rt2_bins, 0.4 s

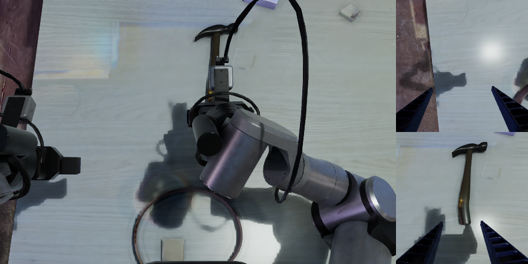R 471 -92 131, 65 4 -76, 6 -100 0, 65. L 329 241 178, 27 -1 -96, -1 -100 0, 103. Camera 146 -5 902, 33 -6 -94, -1 -100 6

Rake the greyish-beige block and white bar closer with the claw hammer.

0 136 127 113 128 128 126 95 128 128 128 128 128 128 1
